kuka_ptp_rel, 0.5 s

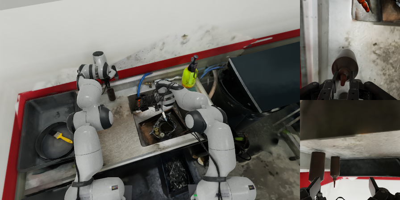R joints 4 58 21 -82 71 128 49, 648 154 106, -4 93 -38, -100 -4 1, 90. L joints 10 55 -8 -56 8 111 73, 775 369 161, -1 0 -100, -94 -34 1, 24. Camera -93 42 1256, 56 0 -83, -2 -100 -1

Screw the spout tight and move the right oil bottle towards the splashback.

R: GRIP(89.4)
L: PTP_REL {A1 0.13, A2 -0.06, A3 -0.09, A4 -0.51, A5 -0.11, A6 0.48, A7 0.15}
L: GRIP(43.5)
